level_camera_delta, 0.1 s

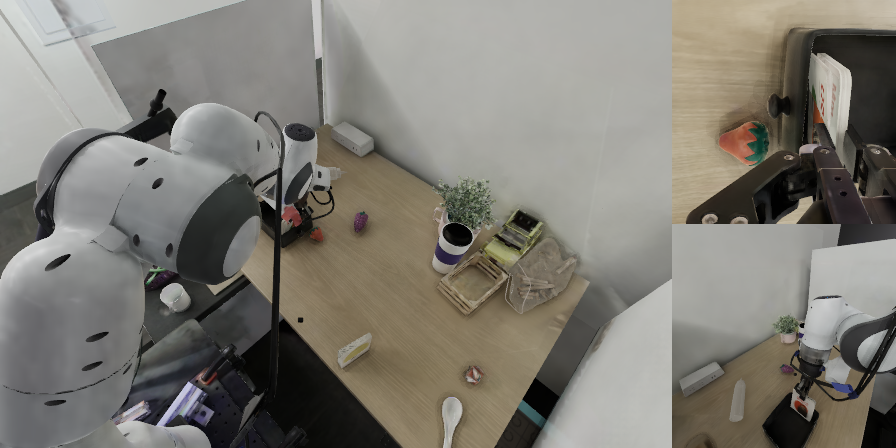R -130 750 640, -15 98 14, -71 -21 68, 14. Camera 868, 0 78 62, 100 0 0

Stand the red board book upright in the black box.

R502506498500499498486
